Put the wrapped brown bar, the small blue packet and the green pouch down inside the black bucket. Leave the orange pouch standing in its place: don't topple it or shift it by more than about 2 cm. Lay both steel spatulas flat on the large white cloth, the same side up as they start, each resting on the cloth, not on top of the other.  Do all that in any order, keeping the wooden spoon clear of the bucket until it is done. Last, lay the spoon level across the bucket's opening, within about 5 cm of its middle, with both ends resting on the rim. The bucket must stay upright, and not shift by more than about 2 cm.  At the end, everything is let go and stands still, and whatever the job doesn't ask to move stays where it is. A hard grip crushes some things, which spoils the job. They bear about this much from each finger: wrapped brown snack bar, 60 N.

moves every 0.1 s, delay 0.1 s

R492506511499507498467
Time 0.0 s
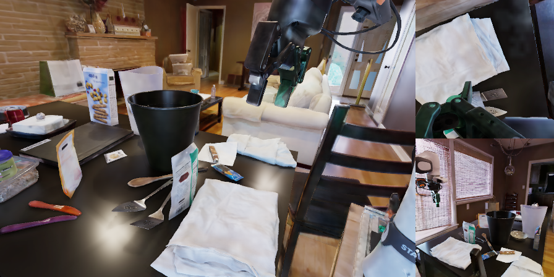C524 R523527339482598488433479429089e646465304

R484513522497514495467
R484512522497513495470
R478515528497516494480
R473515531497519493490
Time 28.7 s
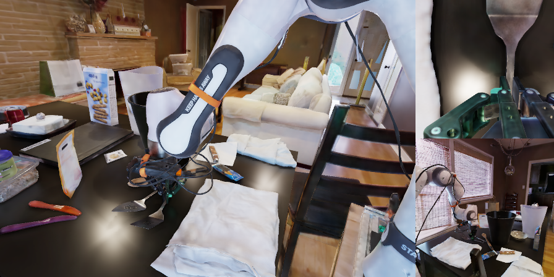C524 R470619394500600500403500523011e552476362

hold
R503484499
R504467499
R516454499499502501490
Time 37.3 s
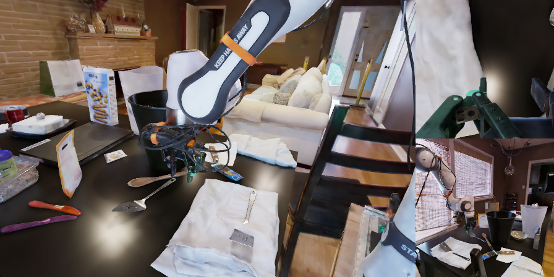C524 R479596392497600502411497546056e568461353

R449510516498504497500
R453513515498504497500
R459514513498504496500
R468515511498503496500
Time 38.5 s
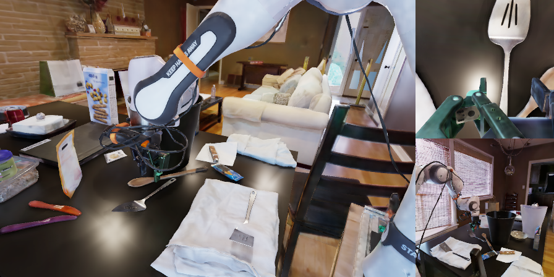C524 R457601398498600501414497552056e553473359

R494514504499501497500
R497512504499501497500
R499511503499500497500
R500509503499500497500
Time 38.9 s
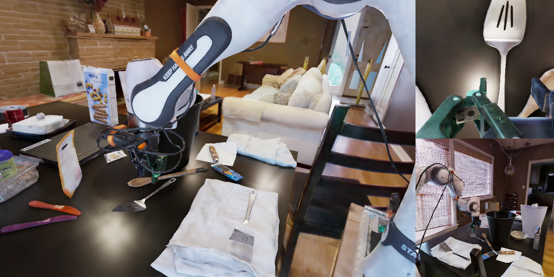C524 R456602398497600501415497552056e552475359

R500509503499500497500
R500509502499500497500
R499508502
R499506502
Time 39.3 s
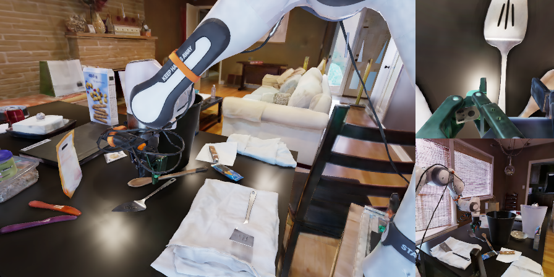C524 R456604398499600501415499552056e551476360

R499503501
hold
hold
R501498499
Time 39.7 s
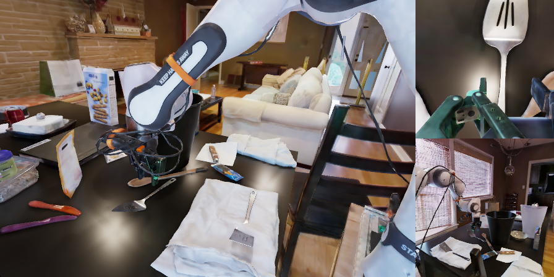C524 R455605399500600500415500552056e550477361

R501499499
R502499499
R502499499
R502499499
R502499499
R502499499
R502499499
R501511499500500500486
R501521500500500500486
R501528500500500500488
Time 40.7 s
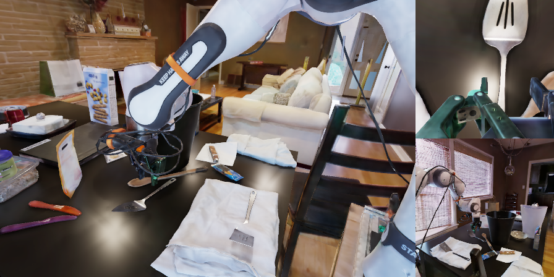C524 R456607398501600500415501552043e549478361

R498531501
R496529502
R494524503
R492520504
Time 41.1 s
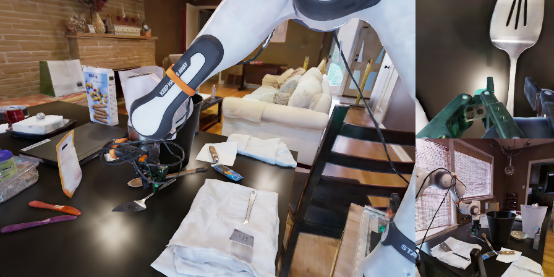C524 R457613398503600499415503552042e548481362

R492513504501500503500
R491512504501500503500
R491512504501500503500
R491513504
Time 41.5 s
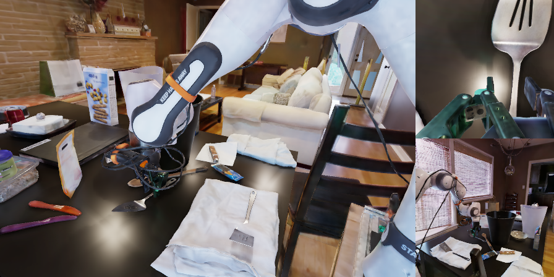C524 R458616398502600499415503552042e547482362

R491515505
R491513505
R491510505
R490508505
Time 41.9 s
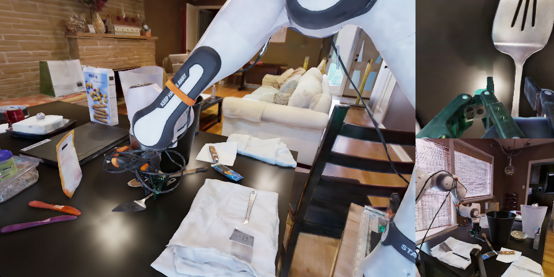C524 R458618398502600499415503552042e546483363

R490506504
R490505504
R490505504501500502460
R492505504501500502460
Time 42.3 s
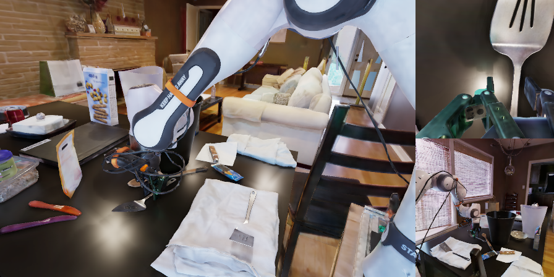C524 R457619398501600499415501552039e546484363

R495504503501500501461
R497503502500500501471
R500501500500500500481
R501502499500500500489
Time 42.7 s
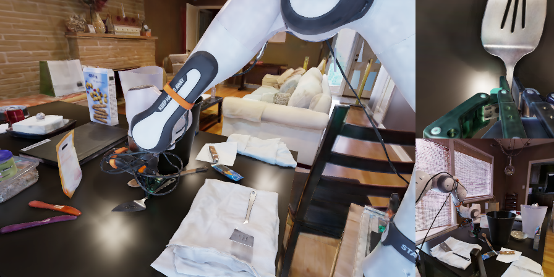C524 R455619399500600500415500552011e545485363

R502501499500500500489
R502501499500500500489
R502501499
R502501499
R502501499
R502501499
R502501499
R502501499
R502501499
R502501499
R502501499
R502501499
R502501499
R502501499
R502501499
R502501499
R502501499
R502501499
R502501499
R503485499
R504468498
R513451497
R522436495
R537431490
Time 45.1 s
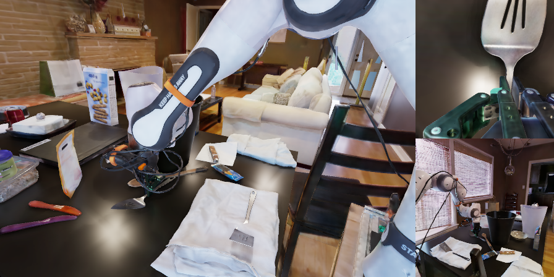C524 R455614400499600502415498552011e548481361

R550432486498499498490
R559445483498497498490
R562457481497496498490
R559468481497495499490
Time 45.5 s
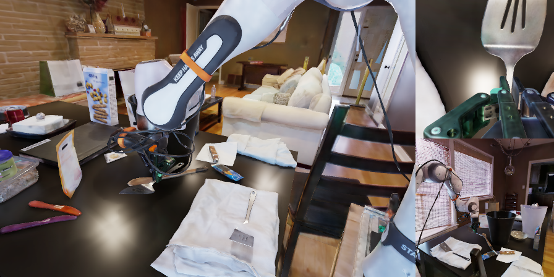C524 R469600397501600503414499551011e558468356

R556478480497493500490
R553484480497492501490
R552489480497491502490
R552491480497491502490
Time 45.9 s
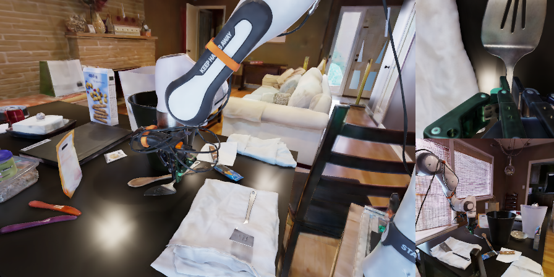C524 R482600393502600502411501546011e566462353

R551492480498491502490
R550493480498491502490
R536490485498493503490
R534494486498493503490
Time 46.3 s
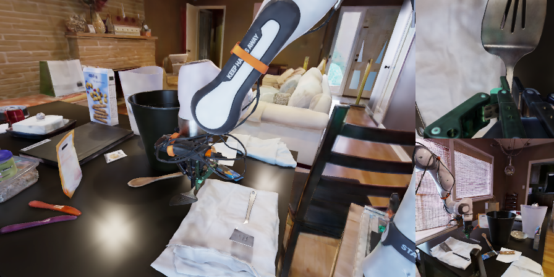C524 R496602388502600501408502539011e572458350

R535497487499493503490
R530498489499493502490
R527503490499494502490
R521505492499495502490
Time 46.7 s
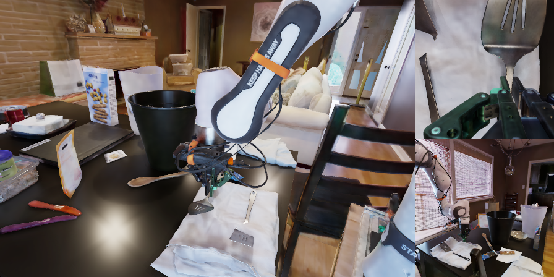C524 R507606384502600500406502534011e576456349

R517506495499495502490
R511501498500496502490
R505502501500497502490
R500503503500498502490
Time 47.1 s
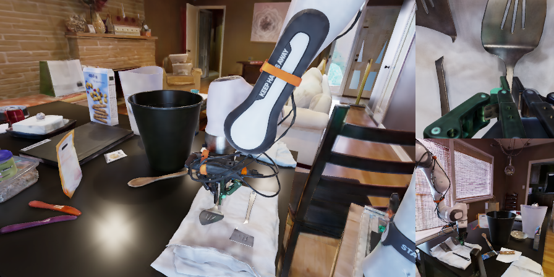C524 R511610382501600500405501532011e576456349

R498505505
R497506506
R497506506
R496505506
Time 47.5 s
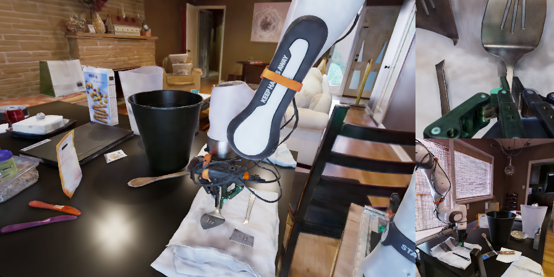C524 R511613382500600500405500533011e574457350

R496504506
R495503506500497500490
R495500507501497500490
R494498507
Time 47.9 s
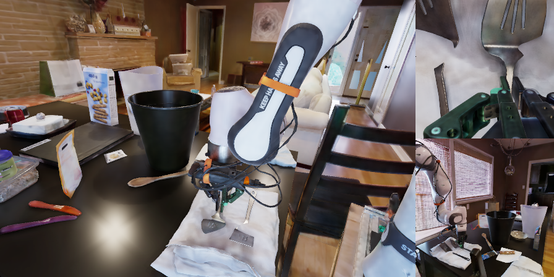C524 R512615382500600500405501532011e573458351

R494497507
R494497507
R494497506
R494497506
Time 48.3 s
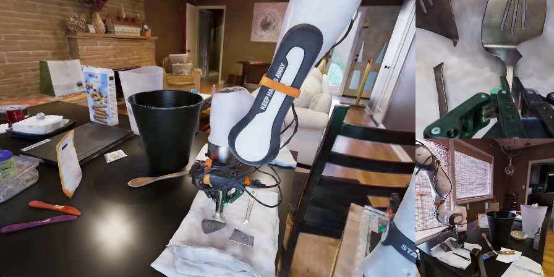C524 R512615382500600500405500531011e572458351

R494497506
R495498504
R498498502
hold
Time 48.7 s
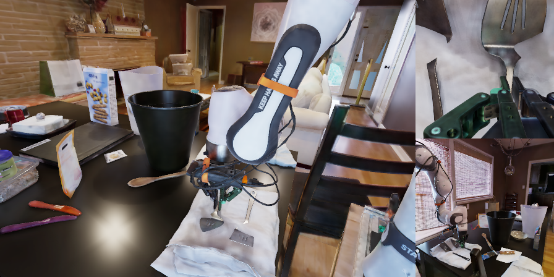C524 R510615384500600501405499531011e572458352

R501498499
R502498499
R502498499
R502498499
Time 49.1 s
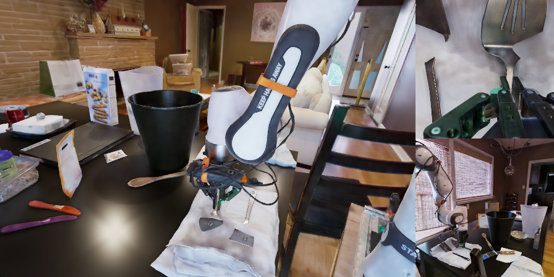C524 R510615384500600501405500530011e572458352

R501498499
R501498499
R501498499
hold
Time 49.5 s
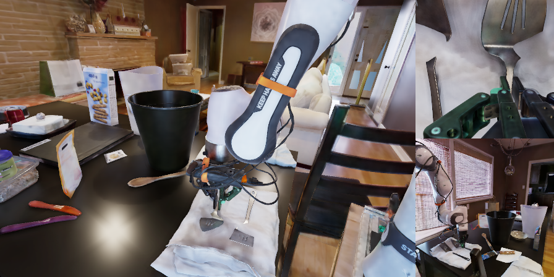C524 R510615384501600500405500530011e572458352

hold
R501498499500500501523
R500498499500500501523
R501499499500500501523
R501500499499500500514
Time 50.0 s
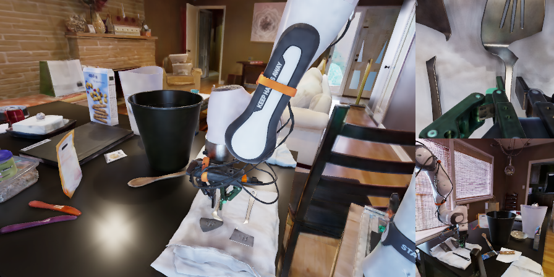C524 R510614384500600501405500530030e572458352

R502501498
R502501498
R501501498
hold
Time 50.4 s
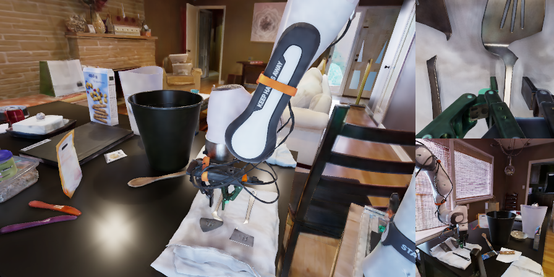C524 R510614384500600500404500529034e572458352

hold
hold
hold
hold
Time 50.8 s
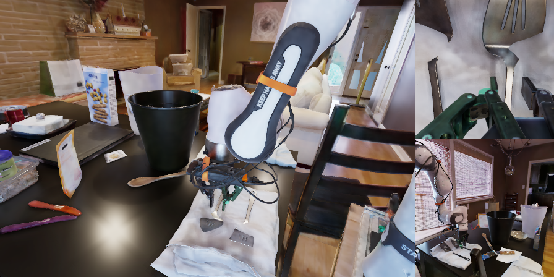C524 R510614383500600500405500530034e573458352

R500484506502499501500
R500468511503498501500
R501464524507496501528
R502464536511494501528
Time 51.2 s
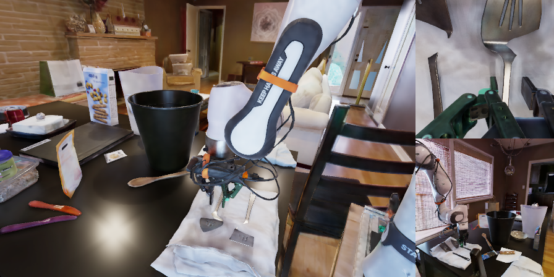C524 R509609385499600501404499529036e575456350

R504475533511494501526
R506486539512493500516
R505493542514493500506
R502496543514493501500
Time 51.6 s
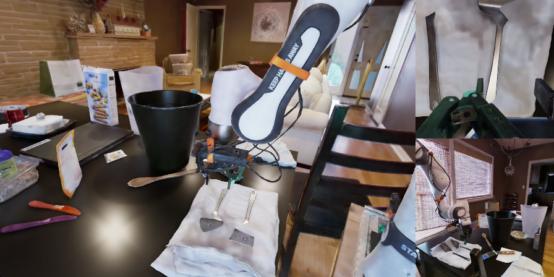C524 R511602396499599512402497520063e580454348

R497498547515492502500
R494499548516492502500
R491501548516491502500
R490503549515491502500
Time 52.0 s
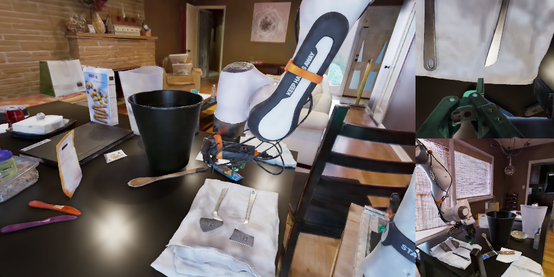C524 R514600410498596527401494511062e581454350

R489505549515491501500
R488506549515491501500
R488507549515491500500
R488507550515490500500
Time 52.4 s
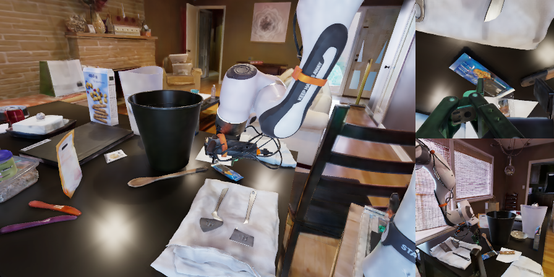C524 R515598425496591541400494502062e578456353

R488508548515490500500
R488510549514490500500
R488512546513491499500
R488514542511492499500
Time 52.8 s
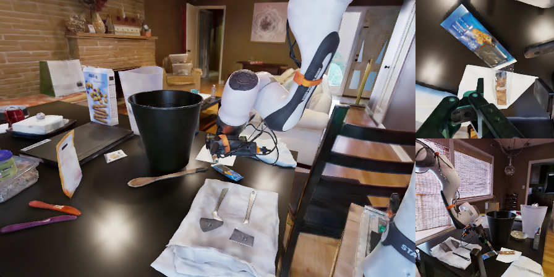C524 R515597439493583555400497493062e573459357

R488514530507493499500
R489517524505494499500
R490518519503495500500
R492519517503495500500
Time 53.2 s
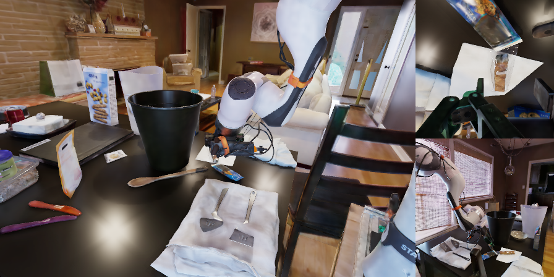C524 R513599448492579561401499489062e568463360

R494519516502496500500
R495518514501496500500
R496517512500497500500
R496517510500497500500
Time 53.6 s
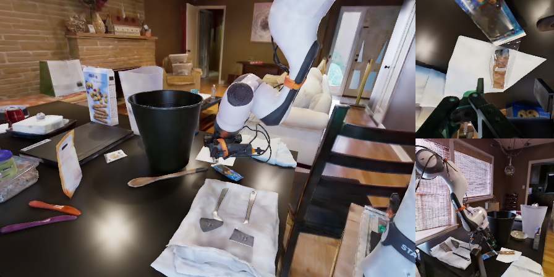C524 R512601453492577564401500488062e565466362

R496517508500496500500
R496517508500496500500
R496516505499497500500
R496515502499497500500
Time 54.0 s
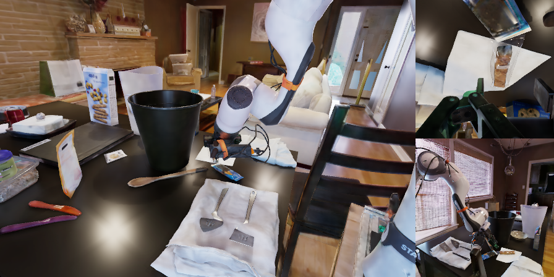C524 R512602455491576565401500487062e564467363

R496514500498497500500
R496513498498497500500
R496512498498497500500
R497512498498497500500
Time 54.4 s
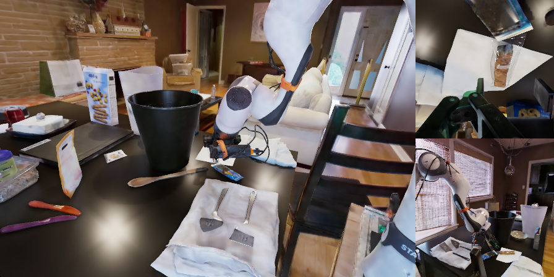C524 R512602456491576565401500486062e563468364

R497511497498497500500
R497508498
R498505499
hold
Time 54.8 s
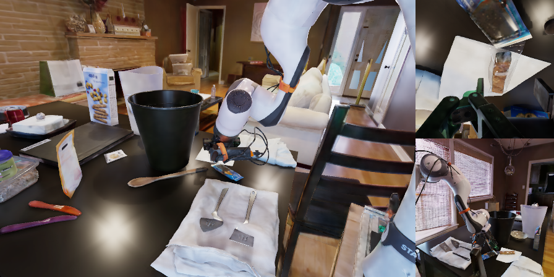C524 R511605455490577564401500484062e562469365

hold
R501498500
R501498500
R501498499
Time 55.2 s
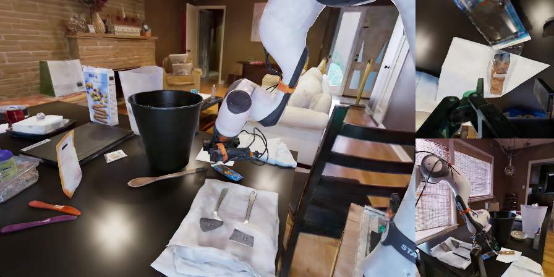C524 R511606456490577563401500484062e561471366

R501498499
R501498499
R501498499
R501498499
R501498499
R500507509
R500514517
R499519522
R497524523
R495525520
R493524516
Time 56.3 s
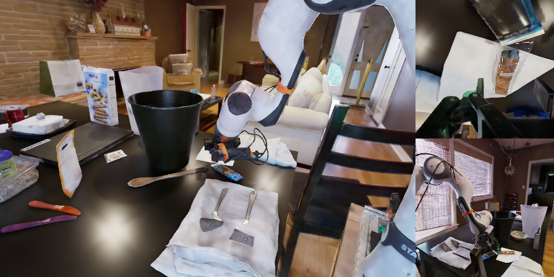C524 R512609461490576564401500484062e560473369

R492521513
R493516509
R494514508
R494513508
